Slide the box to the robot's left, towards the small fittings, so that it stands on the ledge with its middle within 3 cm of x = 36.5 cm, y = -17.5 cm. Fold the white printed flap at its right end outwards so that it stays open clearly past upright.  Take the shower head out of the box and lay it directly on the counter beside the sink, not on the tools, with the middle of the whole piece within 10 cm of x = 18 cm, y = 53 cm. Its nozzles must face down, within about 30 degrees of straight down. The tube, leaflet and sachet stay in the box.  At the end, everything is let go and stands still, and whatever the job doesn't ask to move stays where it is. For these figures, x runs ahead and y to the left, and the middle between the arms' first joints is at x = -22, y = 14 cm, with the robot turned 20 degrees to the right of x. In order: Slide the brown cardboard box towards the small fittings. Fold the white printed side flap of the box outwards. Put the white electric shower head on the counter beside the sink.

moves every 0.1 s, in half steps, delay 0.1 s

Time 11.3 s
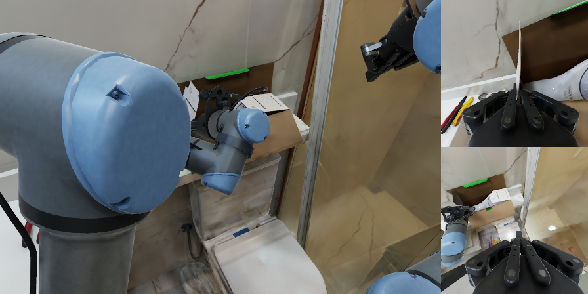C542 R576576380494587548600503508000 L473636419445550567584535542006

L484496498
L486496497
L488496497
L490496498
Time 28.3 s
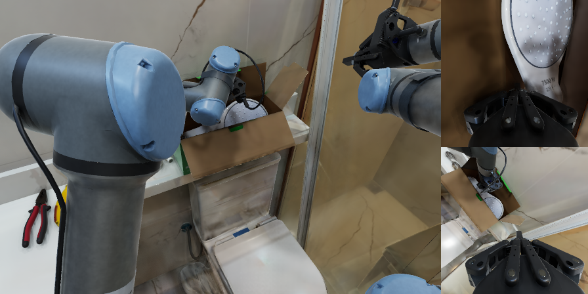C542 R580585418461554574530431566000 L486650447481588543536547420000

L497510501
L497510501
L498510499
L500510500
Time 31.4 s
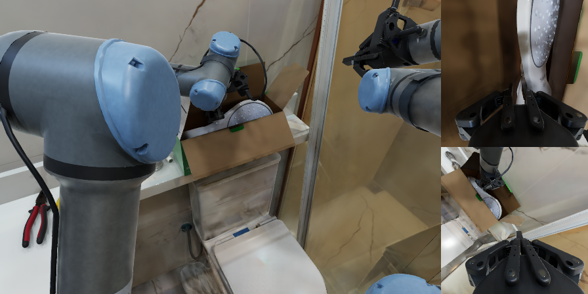C542 R580585418461554574530431566000 L490645442485594532538535414024

L509484495494502498500
L499494502
L500494500
L503496499
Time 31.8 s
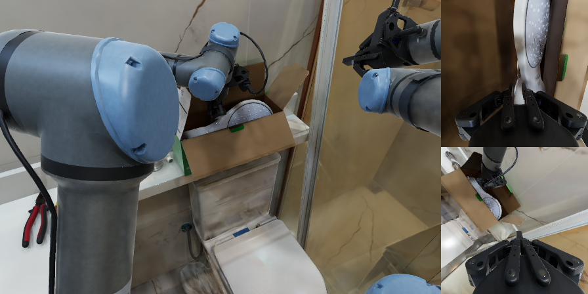C542 R580585418461554574530431566000 L491643440487595527537530412024

L503496499
L502496501
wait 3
L510504502496500498522
L518512503493500495522
L524518503490500494522
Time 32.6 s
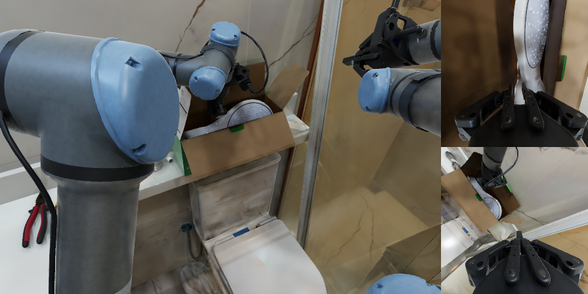C542 R580585418461554574530431566000 L492643440488596527537529412031

L523522503489500495509
L520518504491500496500
L519518501491500496500
L515516500493500497500
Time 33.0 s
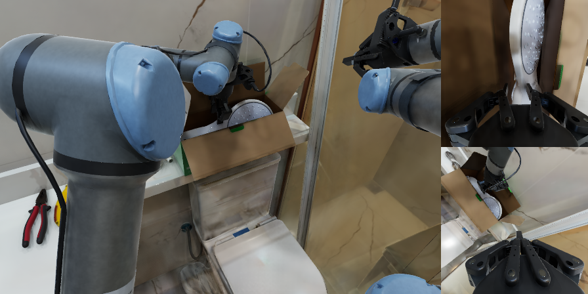C542 R580585418461554574530431566000 L496645441491597521538523411047

L514516502493500497500
L513514501494500498500
L513514501494500498500
L511512500494500500500
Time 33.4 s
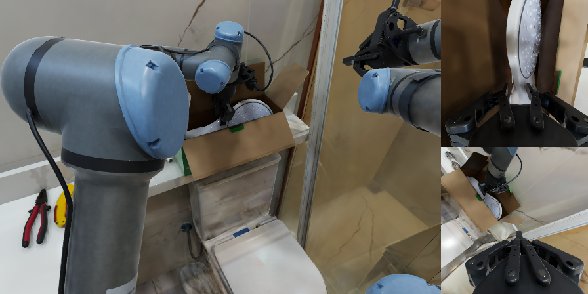C542 R580585418461554574530431566000 L499647441493598518539519410047

L511512500494500498500
L511512500
L509512499496500498500
L507512503496500498500
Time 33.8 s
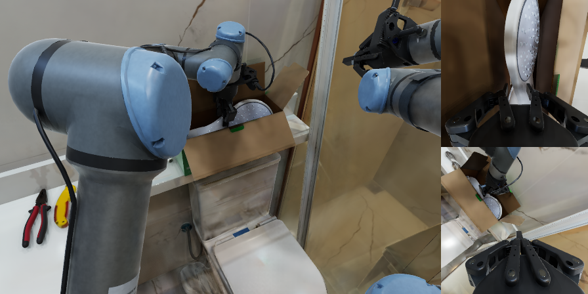C542 R580585418461554574530431566000 L501648441494599515539517409047

L508510501
L506510500496500498500
L504508500
L504508500496500500500
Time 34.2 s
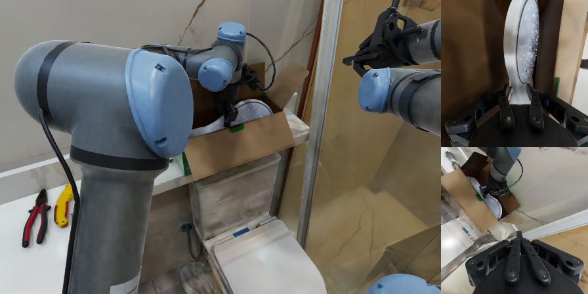C542 R580585418461554574530431566000 L502649442494599514539515409047

L504510500
L506510500496500498500
L506510500
L506508500
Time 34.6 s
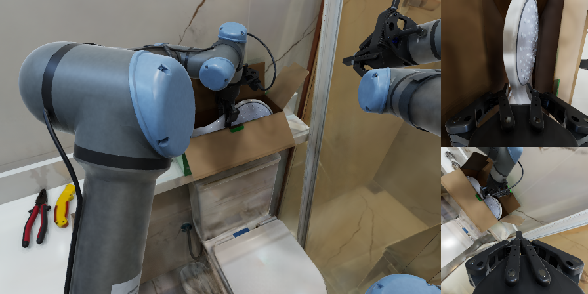C542 R580585418461554574530431566000 L503650442495599512539514409047

L503508499496500498500
L504508500
L504508500
L504510502497500501500
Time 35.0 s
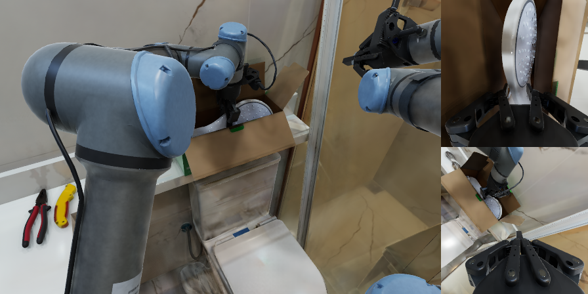C542 R580585418461554574530431566000 L504650442496599511539512409047

L502508501
L503508499
L501506498
L501506498
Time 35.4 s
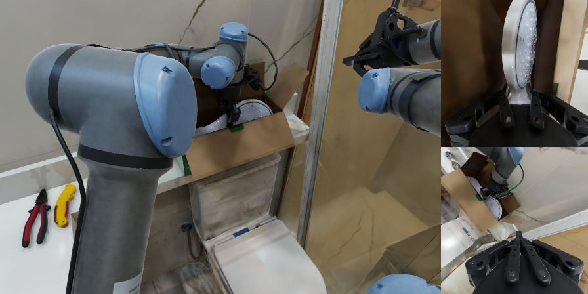C542 R580585418461554574530431566000 L504651442495599510539511409047

L500506500
L500506500
L500504500
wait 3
L500500500498498499460
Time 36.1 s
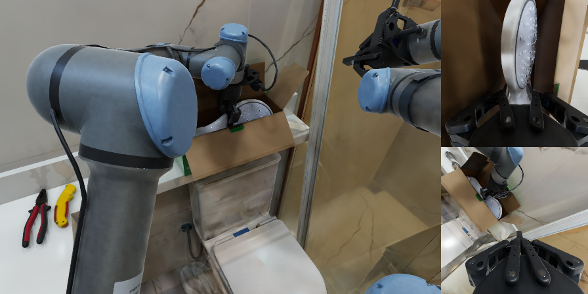C542 R580585418461554574530431566000 L504651442495599510539511409047

L500500500498498499460
L500500500501500498460
L497502501500500500466
L498502499500500500466
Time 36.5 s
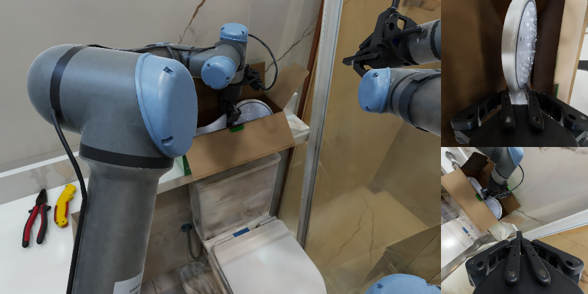C542 R580585418461554574530431566000 L504651442496599510539511409035

L498502499500500500466
hold
hold
hold
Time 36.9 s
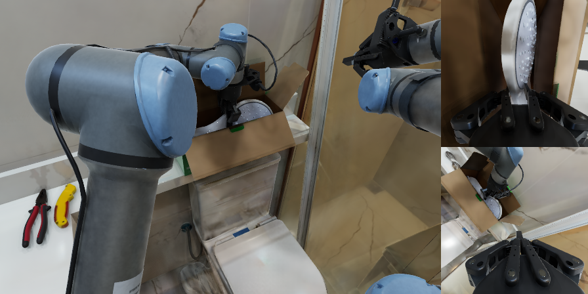C542 R580585418461554574530431566000 L504651442496599510539511409035

hold
L496492505496490498490
L494482509494480498490
L493472512493474497490
L493470512494474498469
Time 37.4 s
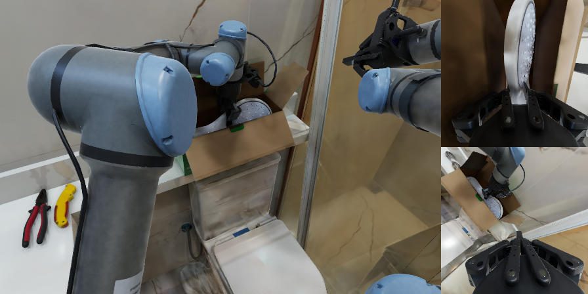C542 R580585418461554574530431566000 L504650443496600508546508411030

L494478509496484498473
L496488505498492499476
L502494494497500497478
L505494487495502496481
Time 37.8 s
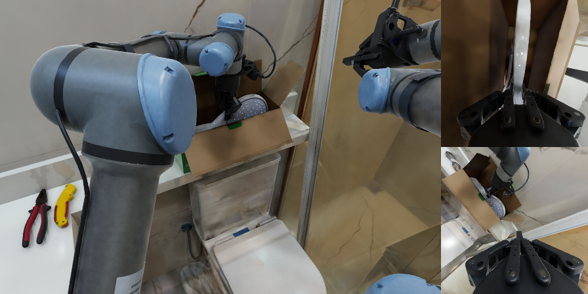C542 R580585418461554574530431566000 L503646444497600505553506416019

L505496487497502497481
L505494487496502498481
L508492486496502498490
L508492486495504496490
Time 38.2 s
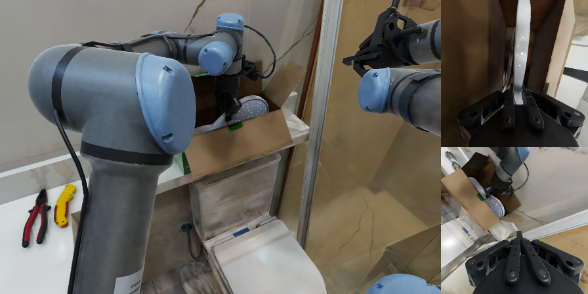C542 R580585418461554574530431566000 L504646442498600502553503415019

L505494493
L502492496
L497488501500496500490
L496482505500492500490
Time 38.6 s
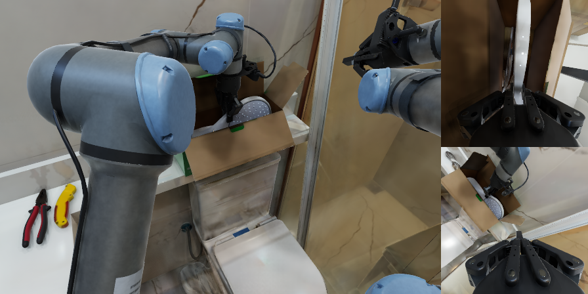C542 R580585418461554574530431566000 L505646440500600501551501414019

L498462506500494500490
L498448504
L499458502
L499476502
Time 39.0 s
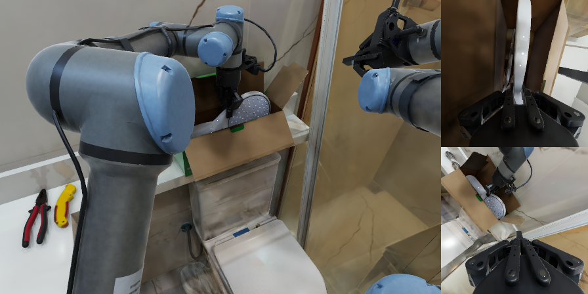C542 R580585418461554574530431566000 L505641441499600500554500416019

L500492500
L500492500
L500492500
L499492502
L500494500
hold
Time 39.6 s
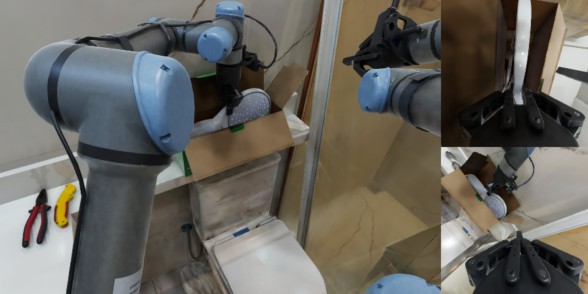C542 R580585418461554574530431566000 L505639441500600500553501416019

hold
hold
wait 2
L500462500
L500424500
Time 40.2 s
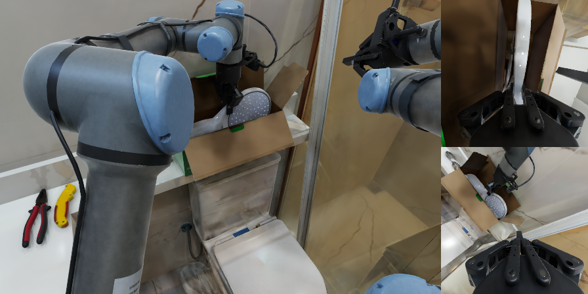C542 R580585418461554574530431566000 L505638441500600500554501416019

L512392507
L523392513
L532394517
L533400515
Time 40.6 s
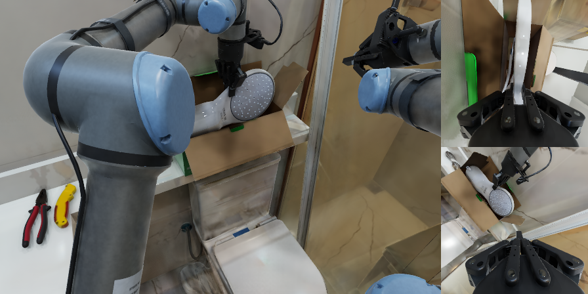C542 R580585418461554574530431566000 L507620442500600501554501416019

L533400515
L533400515
L521438511
L511478505
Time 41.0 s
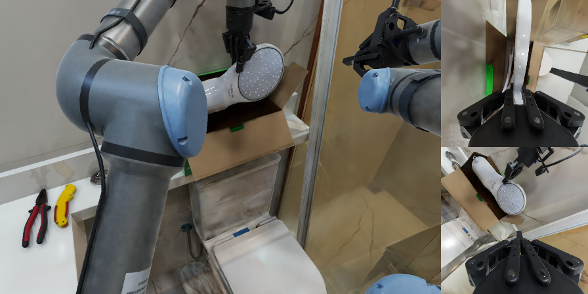C542 R580585418461554574530431566000 L512601445500600501554501416019

L503508499
L502506501
hold
hold
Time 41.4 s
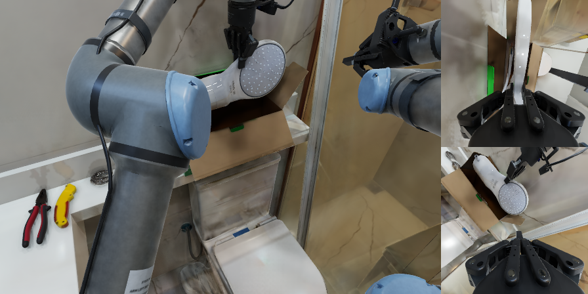C542 R580585418461554574530431566000 L513600445500600500554501416019

L518482483504506502490
L536462465508514501490
L557436439513526501490
L561424430514532502490
L558418416516536502490
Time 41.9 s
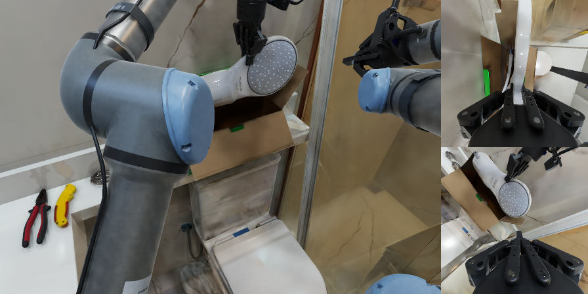C542 R580585418461554574530431566000 L520593438499600506545505411019

L548418409518536503490
L531420402519538501490
L518422404519538501490
L502434415518538503490
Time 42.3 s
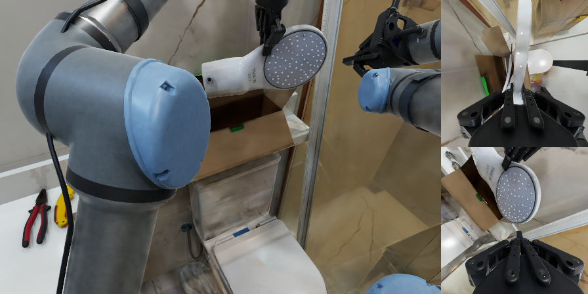C542 R580585418461554574530431566000 L528579422501599517523516404019

L495442427518536503490
L490458451516534502490
L488468465514532502490
L493484486508520501490
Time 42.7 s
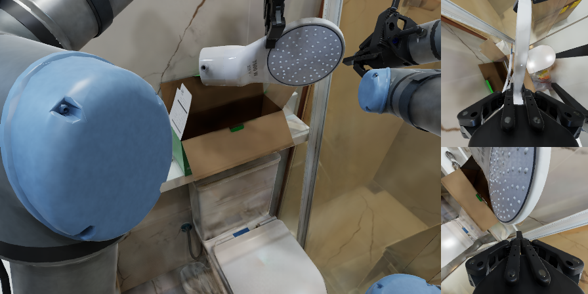C542 R580585418461554574530431566000 L527569410504596527500527404019

L496494494504508500490
hold
hold
hold
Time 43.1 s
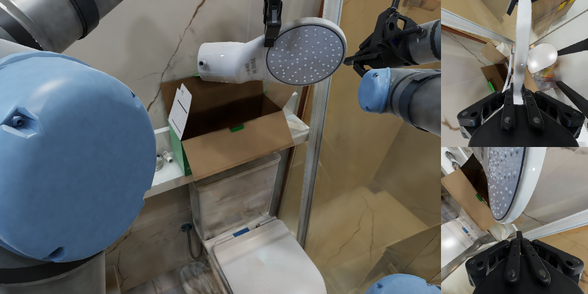C542 R580585418461554574530431566000 L527568409506595529495530405019

hold
L494498500
L478498500499502502490
L456498502496508505490
L433500501494512509490
L410500498492516510490
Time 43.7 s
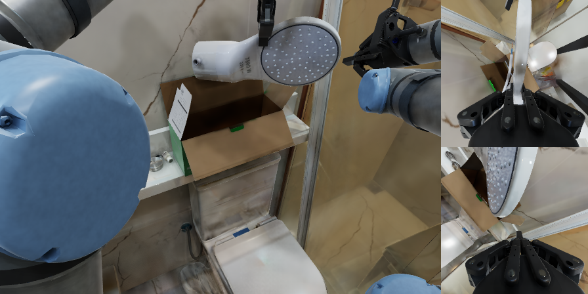C542 R580585418461554574530431566000 L522568409505596528492529405019

L393502493491518511490
L377502489487522510490
L368504481487526510490
L360504473485528509490
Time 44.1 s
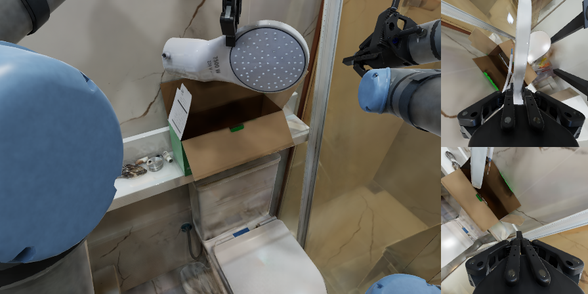C542 R580585418461554574530431566000 L502568407502598522478522405019

L357506464484530507490
L357508455483530506490
L359510443483532504490
L367510435484532502490
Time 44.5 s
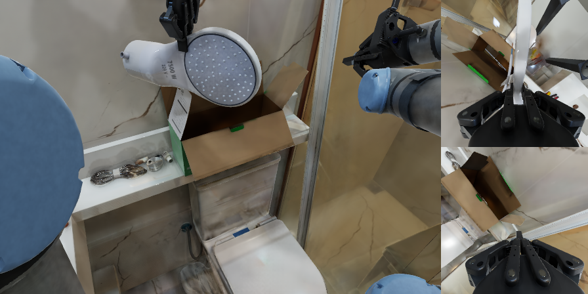C542 R580585418461554574530431566000 L476569401501599512460511409019

L374512427484532498490
L385514423484532496490
L397516419485532494490
L409518420488532493490
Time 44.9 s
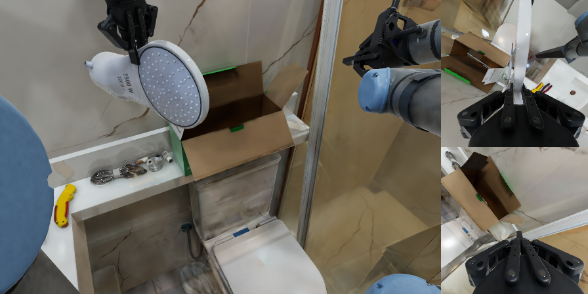C542 R580585418461554574530431566000 L454571387503600502442503418019

L422518421489528491490
L434518424491526490490
L447516429492524488490
L456516437494522489490
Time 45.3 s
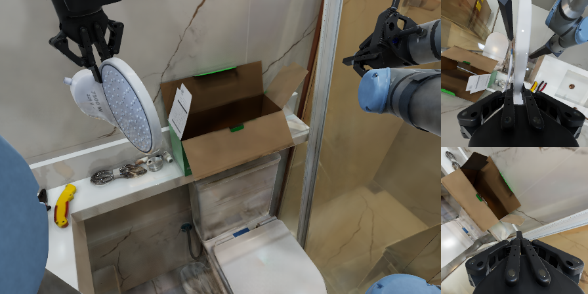C542 R580585418461554574530431566000 L440574373508599494429502430019

L466516445495518491490
L475514455497514492490
L483510467499510493490
L490506481498506495490
